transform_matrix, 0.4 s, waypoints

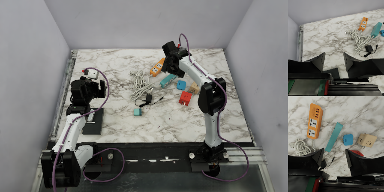R 462 -144 126, 49 -20 -85, -39 -92 -1, 81. L 339 276 183, 91 -22 -35, -24 -97 0, 68. Camera -168 41 960, 49 -1 -87, -1 -100 0
right matrix: 0.777 -0.390 0.494 0.462 -0.334 -0.921 -0.201 -0.144 0.533 -0.009 -0.846 0.126; gripper: 0.081
left matrix: 0.339 -0.238 0.910 0.339 -0.086 -0.971 -0.222 0.276 0.937 -0.003 -0.350 0.183; gripper: 0.068

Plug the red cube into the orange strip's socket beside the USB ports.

right matrix: 0.907 -0.359 0.221 0.394 -0.348 -0.933 -0.088 -0.189 0.237 0.003 -0.971 0.119
left matrix: 0.339 -0.239 0.910 0.339 -0.086 -0.971 -0.222 0.276 0.937 -0.003 -0.350 0.183
